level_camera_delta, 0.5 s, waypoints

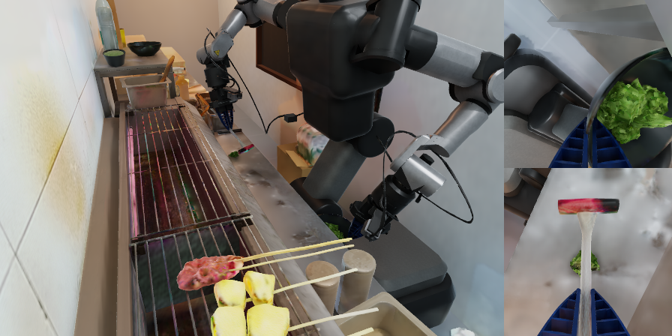R -99 458 1197, 22 95 -23, -72 -1 -70, 9. L 299 641 745, -42 89 17, -83 -45 33, 3. Camera 583, 0 48 88, 100 1 0

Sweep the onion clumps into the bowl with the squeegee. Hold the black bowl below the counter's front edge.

R444502608502516500491 L500500500500500500497
